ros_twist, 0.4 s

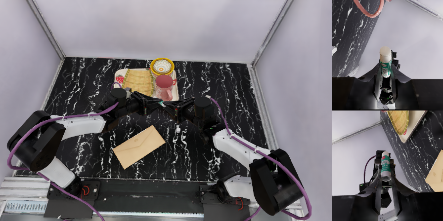R 314 -58 183, 70 62 -34, -38 -7 -92, 18. L 334 -22 172, 57 -77 -29, 45 -1 89, 18. Camera -128 -50 870, 52 -1 -86, 3 -100 2

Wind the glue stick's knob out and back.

right_twist: {linear: {x: 0.002, y: -0.001, z: 0.000}, angular: {x: 0.00, y: 0.01, z: 0.01}}
right_gripper: {position: 0.000}
left_twist: {linear: {x: 0.000, y: 0.000, z: 0.000}, angular: {x: 0.00, y: 0.00, z: 0.00}}
left_gripper: {position: 0.000}
